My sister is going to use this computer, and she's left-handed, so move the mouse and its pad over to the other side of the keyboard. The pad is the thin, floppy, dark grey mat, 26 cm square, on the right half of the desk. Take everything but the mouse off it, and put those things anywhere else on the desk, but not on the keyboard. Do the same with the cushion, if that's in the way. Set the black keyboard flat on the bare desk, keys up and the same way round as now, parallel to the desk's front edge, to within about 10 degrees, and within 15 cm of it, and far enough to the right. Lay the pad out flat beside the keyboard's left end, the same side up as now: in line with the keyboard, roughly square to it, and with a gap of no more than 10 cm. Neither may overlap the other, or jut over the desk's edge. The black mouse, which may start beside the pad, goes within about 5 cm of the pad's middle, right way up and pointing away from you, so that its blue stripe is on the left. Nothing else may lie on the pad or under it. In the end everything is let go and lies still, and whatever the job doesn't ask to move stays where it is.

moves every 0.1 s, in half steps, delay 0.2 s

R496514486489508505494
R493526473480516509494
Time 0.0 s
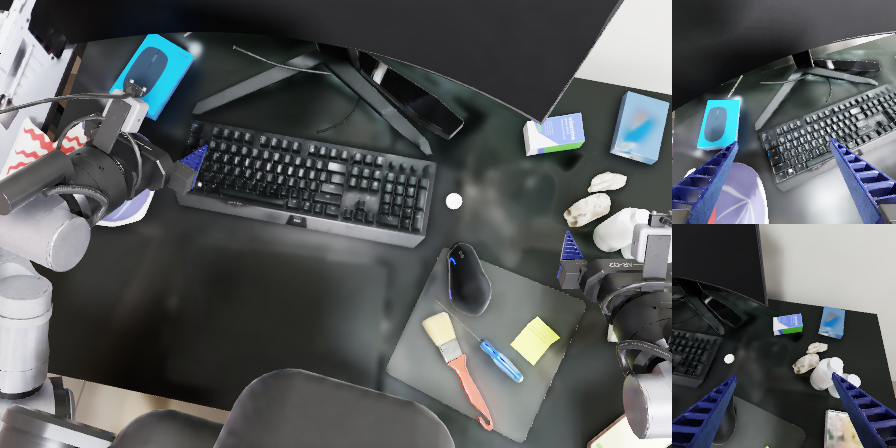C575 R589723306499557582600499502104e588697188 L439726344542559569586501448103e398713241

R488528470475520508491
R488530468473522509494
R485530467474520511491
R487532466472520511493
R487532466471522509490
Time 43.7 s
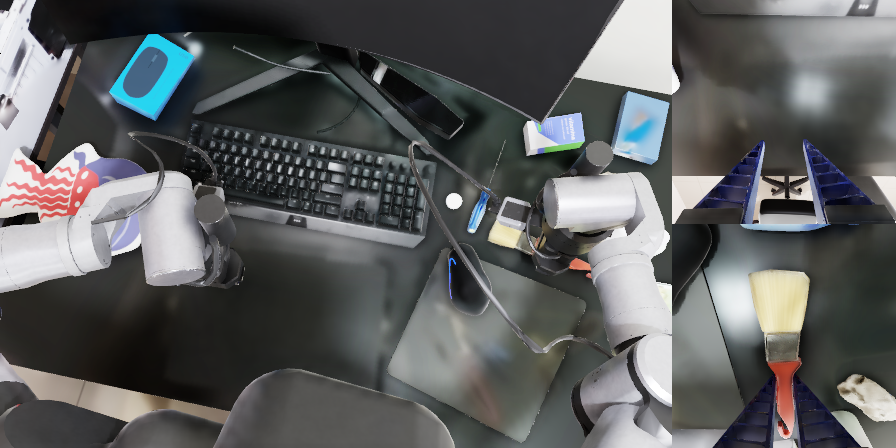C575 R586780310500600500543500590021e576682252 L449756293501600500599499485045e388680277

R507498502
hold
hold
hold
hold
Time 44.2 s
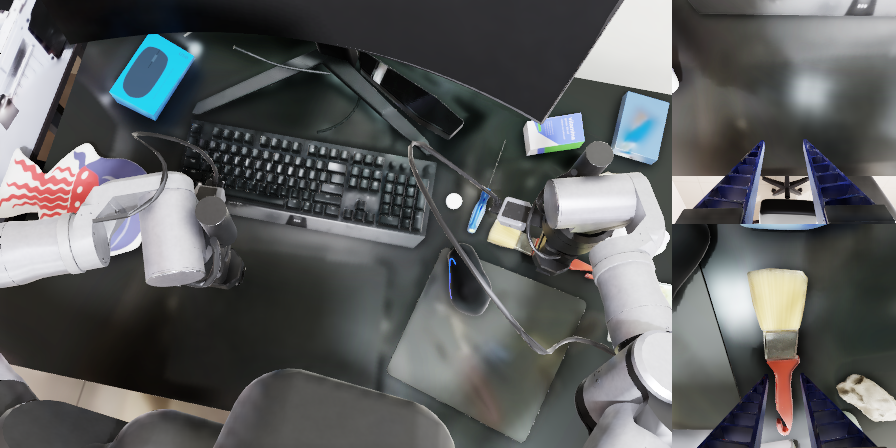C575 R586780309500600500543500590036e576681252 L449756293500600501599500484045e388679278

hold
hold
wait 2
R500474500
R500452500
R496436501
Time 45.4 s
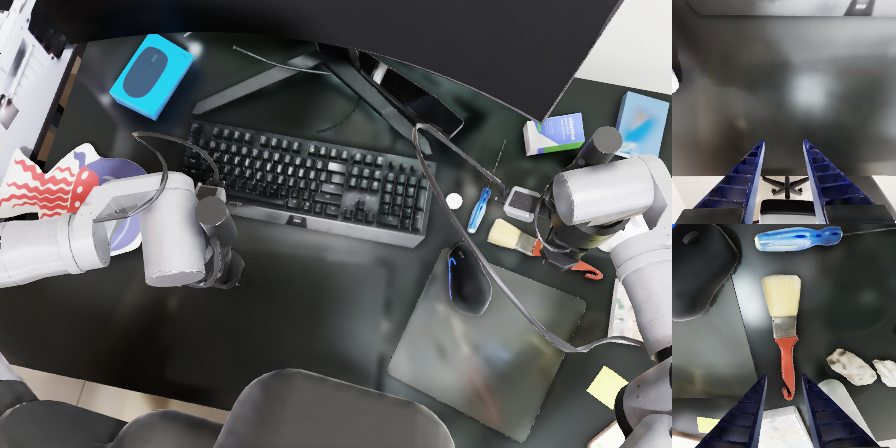C575 R584764308500600499549500587042e584674249 L449755293500600501599500484045e388679278

R464490487500534500519
R463494483500534500513
R458498482500534500519
R460498481498534501513
R460498481498534501519
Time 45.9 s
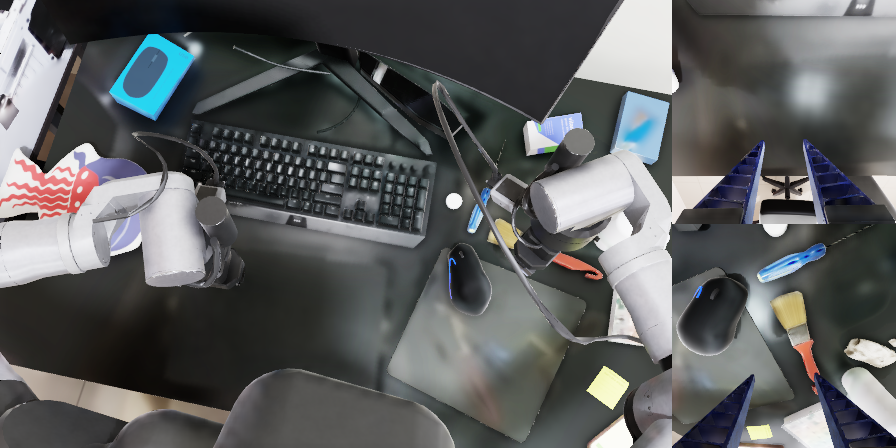C575 R574761305500600500575500566072e586673247 L449755293500600501599500484045e388679278

R456498482500534500513
R456500482500534500519
R456498482500532500514
R458498482500534500507
R460498481501532502500
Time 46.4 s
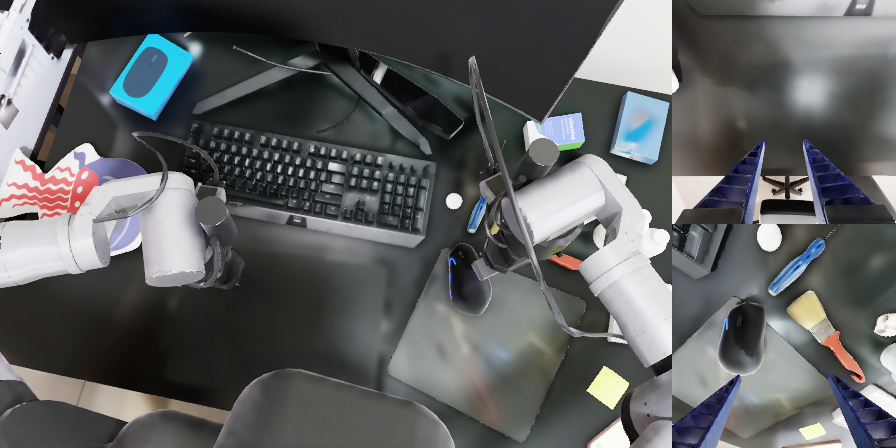C575 R564760301501600500593500537101e586674247 L449755293500600501599500484045e388679278

R474500488498518501500
R479500491498514501500
R477498491500520500500
R477498491500518500500
R481500490500512500500
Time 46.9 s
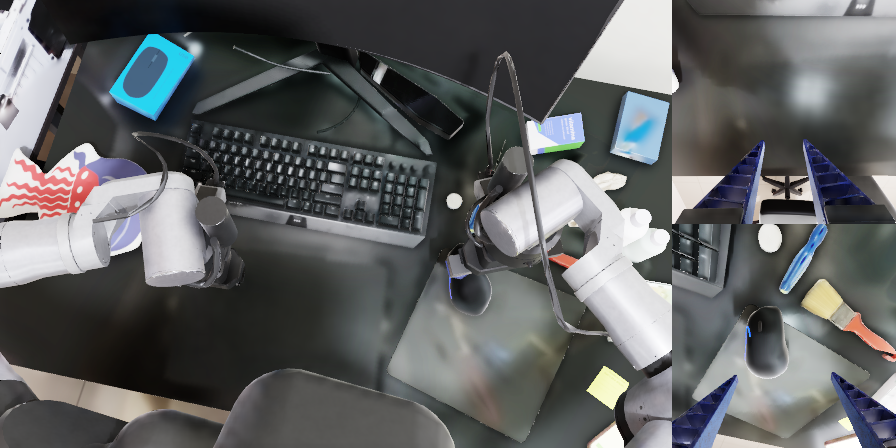C575 R556759298500600500599500515102e585676247 L449755293500600501599500484045e388679278

R486500493500510500500
R488500493500510500500
R488500493500510500500
R488502493500510500500
R486502493500510500500
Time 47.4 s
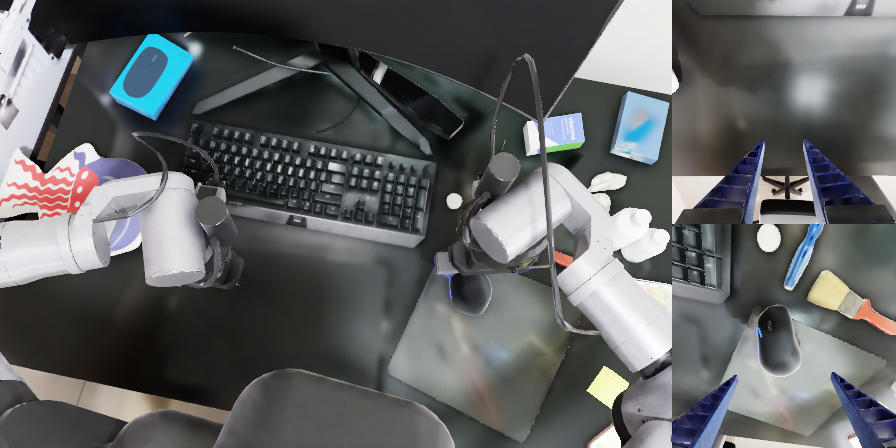C575 R553759297500600500600500504102e585676247 L449755293500600501599500484045e388679278

R490500494
R495500497
hold
hold
hold
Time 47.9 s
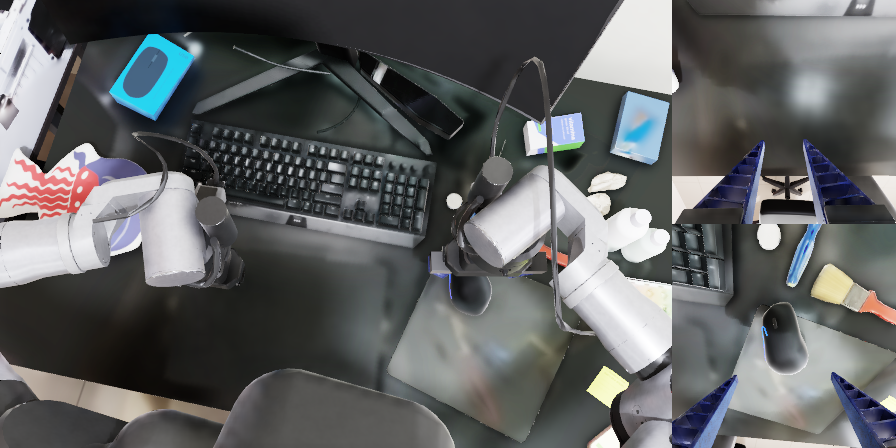C575 R551759296500600500600500500102e584678247 L449755293500600501599500484045e388679278

R500522500500502500500
R502544501500504500500
R504556499
R501550498
R501540498
R501532498
R502528499
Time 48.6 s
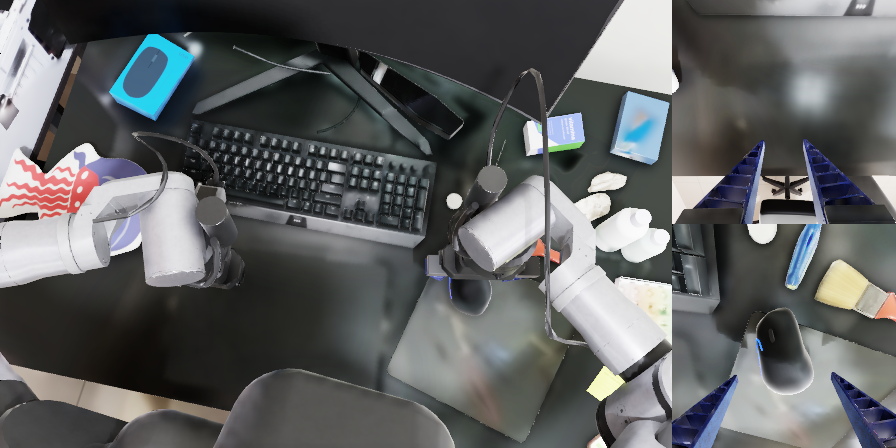C575 R551770297500600500600500498102e582682247 L449755293500600501599500484045e388679278

R499524498
R499520498
R499518498
R500512500
R502510499
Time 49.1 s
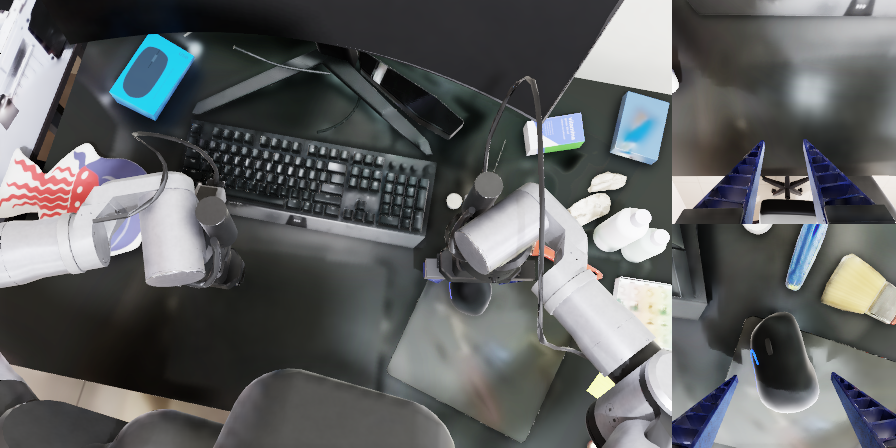C575 R551775297500600500600500498102e580684247 L449755293500600501599500484045e388679278

R500512500
R499516498
R499512498
R502506499498500501460
R500502500500500500460
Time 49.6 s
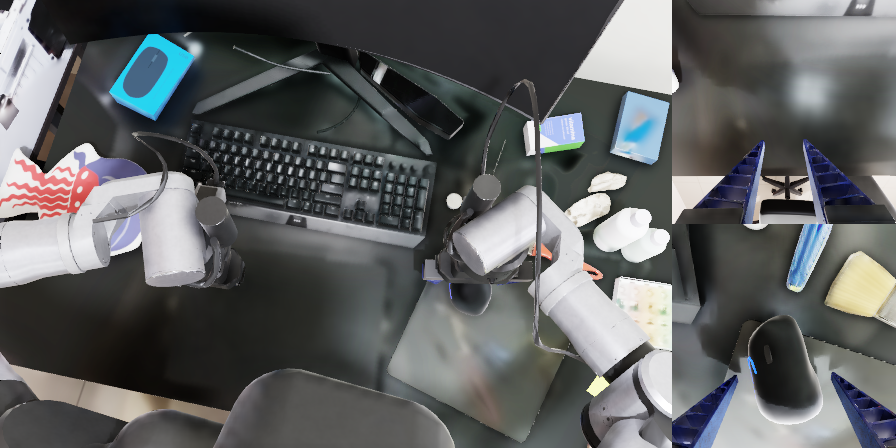C575 R551778296500600500600500498095e579685247 L449755293500600501599500484045e388679278

R500500500500500500460
R500500500500500500475
R500500500500500500480
R500500500500500500480
R500500500500500500480
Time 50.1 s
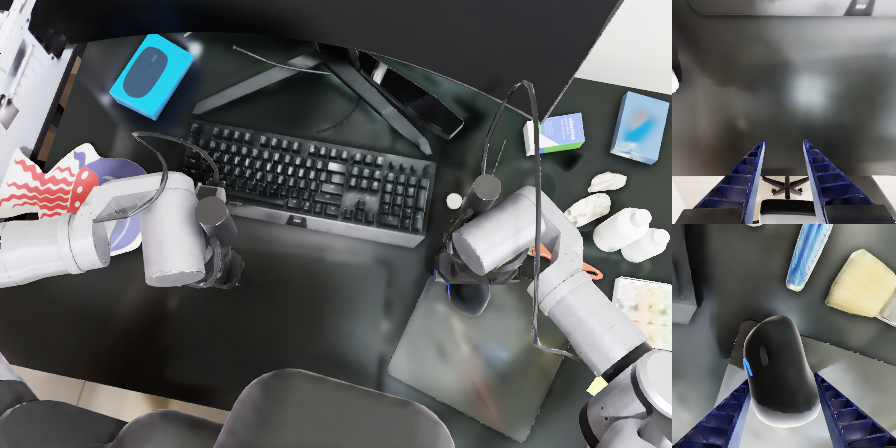C575 R551778296500600500600500498065e580685246 L449755293500600501599500484045e388679278

hold
R502480493500502500490
R503462487500504500490
R509468471500518500490
R511484454500530500490
R515496438500532500490
R513498439500530500490
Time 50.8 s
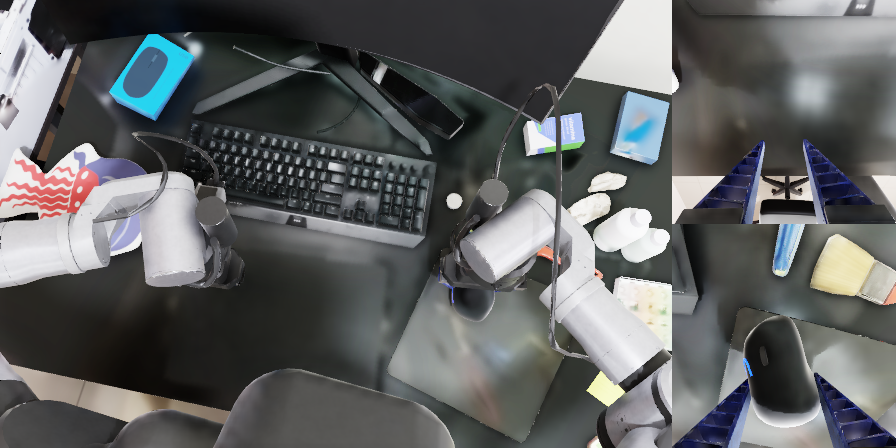C575 R553773290500600500599500484065e584683242 L449755293500600501599500484045e388679278

R507500465500516500490
R507500469500514500490
R510498466502520501490
R511500462500518500490
R503500481500510500490
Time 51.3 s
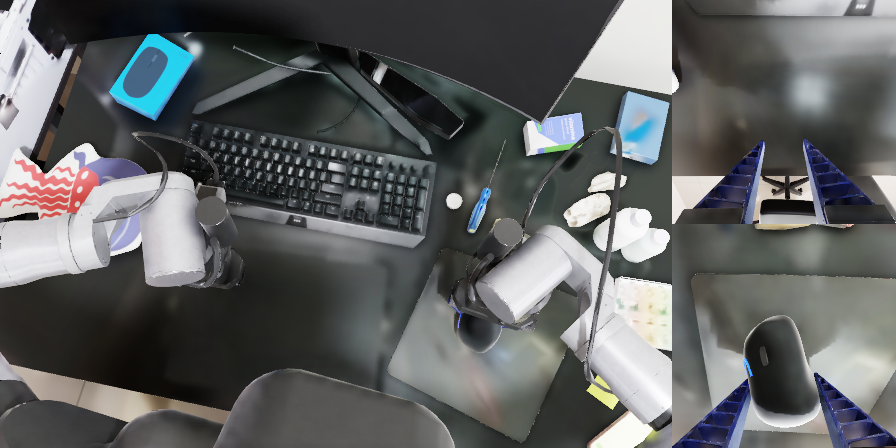C575 R556773279500600499593500464065e591683233 L449755293500600501599500484045e388679278

R503508487502506499490
R505512488502508499490
R503514487500508500490
R504512491
R504510491500504500490
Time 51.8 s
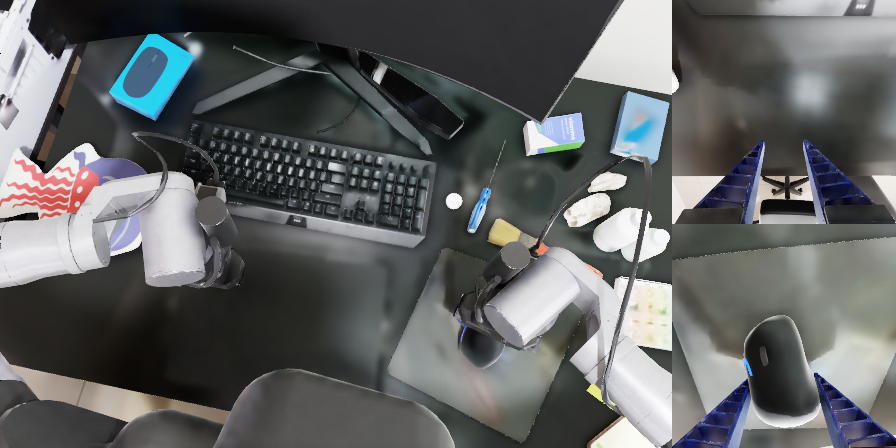C575 R557775275500600500590500456065e594684229 L449755293500600501599500484045e388679278

R503506495
R502506499
R500510500
R500514500
R498508501500500500520
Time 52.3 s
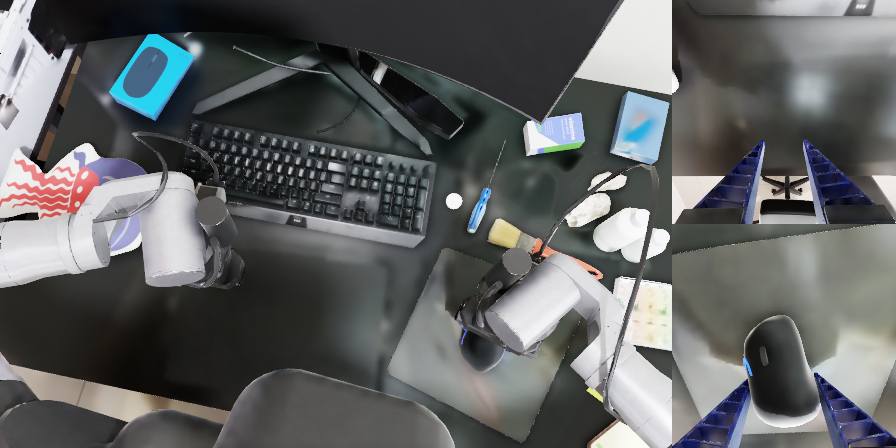C575 R558777273500600500589500454065e594684227 L449755293500600501599500484045e388679278

R500502500500500500520
R500500500500500500515
hold
hold
hold
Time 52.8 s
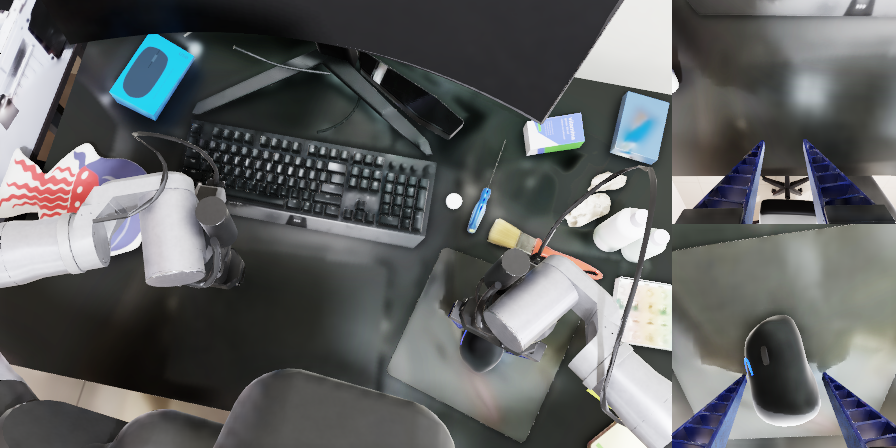C575 R557778273500600500589500454083e594684227 L449755293500600501599500484045e388679278

R500478500
R500456500
R499442504
R496438507
R483442515502500499492
R471448522502500499492
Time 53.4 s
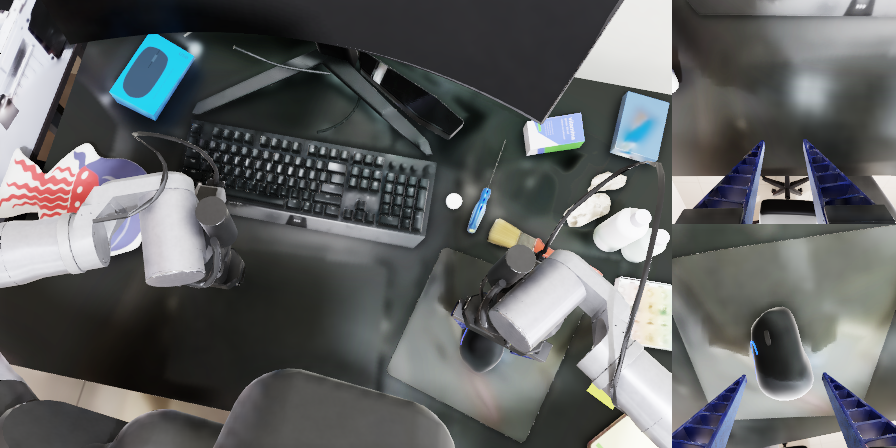C575 R557766273500600499588499453082e594681229 L449755293500600501599500484045e388679278

R454468528502498501481
R446486532502498501485
R446496532500498500478
R450498531500500500485
R471498522500500500492
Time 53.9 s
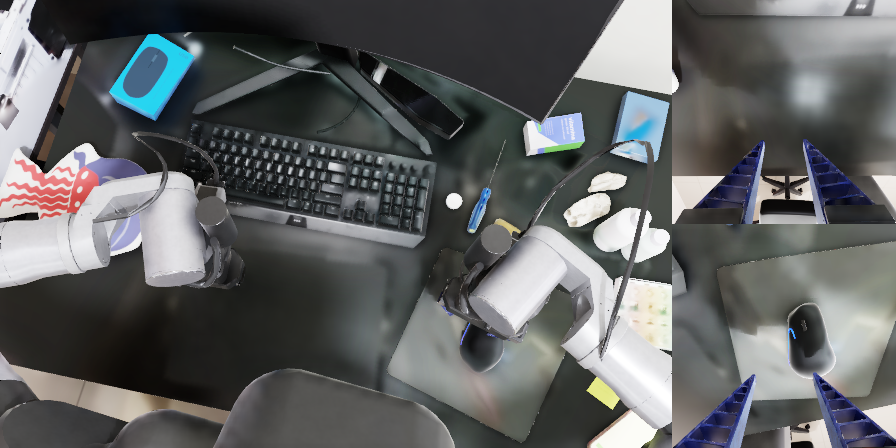C575 R546761279500600500589500454056e591681236 L449755293500600501599500484045e388679278

R478500518499500498495
R473500517
R470498518
R479498516
R485500512
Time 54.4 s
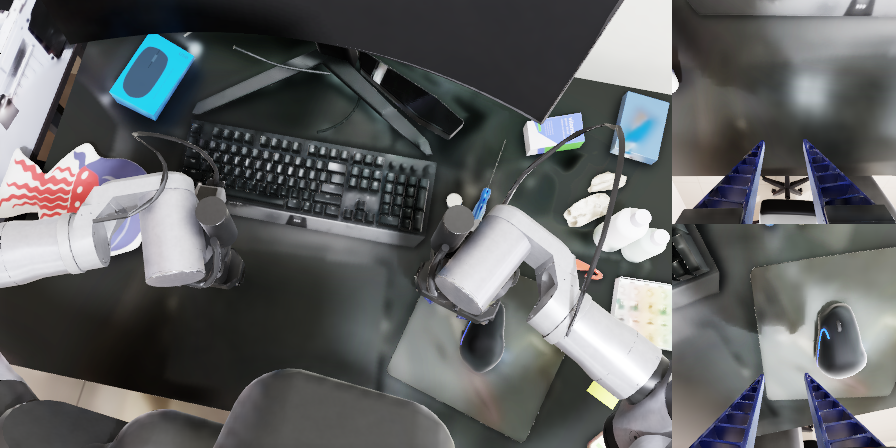C575 R538761284500600499589500454045e584683243 L449755293500600501599500484045e388679278

R486500510e494488516
R488500509e495486514
R490498511
R489500507
R489498507
